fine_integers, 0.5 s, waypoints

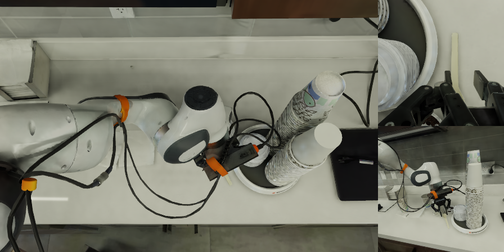R 569 -161 68, -6 -25 -97, -78 62 -11, 31. Camera 331 -176 953, 32 16 -93, 42 -91 -1
56916,-16117,6808,12773,-26759,2969,3122

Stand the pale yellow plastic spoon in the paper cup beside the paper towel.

58234,-15813,6391,12840,-27246,3322,3099
